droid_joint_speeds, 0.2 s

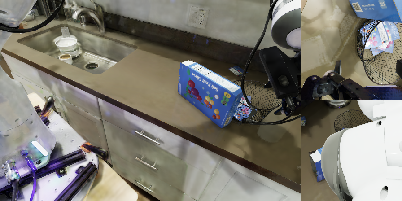R joints -26 47 -31 -77 46 115 -21, 561 -500 170, 26 18 -95, 69 66 31, 88. Camera -11 -485 540, 57 47 -67, 66 -75 3

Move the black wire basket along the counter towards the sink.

[0.00, 0.04, 0.02, 0.01, 0.02, 0.03, -0.01, 0.00]
